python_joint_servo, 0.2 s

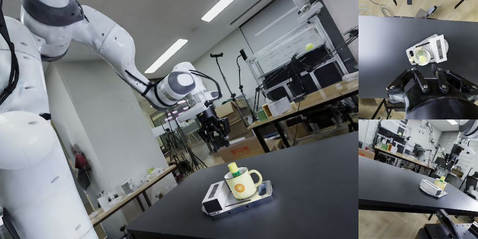R joints -6 12 2 -128 0 141 -6, 544 -40 219, 0 0 -100, -3 100 0, 44. Camera -54 -478 339, 72 69 6, 64 -63 -44
arm.servo_j([-0.110, 0.210, 0.037, -2.236, -0.003, 2.453, -0.100])
arm.gripper.move(0.044)

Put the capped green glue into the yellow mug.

finish()
